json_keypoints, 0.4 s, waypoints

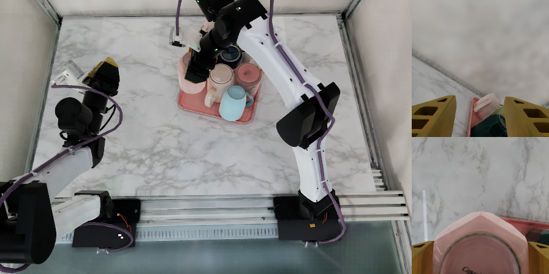R 384 43 203, 4 57 -82, 99 -12 -3, 72. L 375 265 230, 98 -18 8, -18 -70 69, 38. Camera -34 7 810, 32 -1 -95, -2 -100 0
{"right": {"points": [378.8, -24.7, 301.8, 338.2, 48.6, 204.3, 429.7, 37.6, 201.5]}, "left": {"points": [257.8, 286.6, 220.8, 370.2, 245.0, 250.8, 380.8, 285.7, 210.1]}}

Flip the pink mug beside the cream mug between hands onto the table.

{"right": {"points": [379.8, -35.6, 341.8, 363.8, 59.7, 266.1, 406.2, 37.5, 246.8]}, "left": {"points": [242.3, 267.4, 284.5, 332.3, 200.7, 336.2, 355.8, 218.9, 286.4]}}
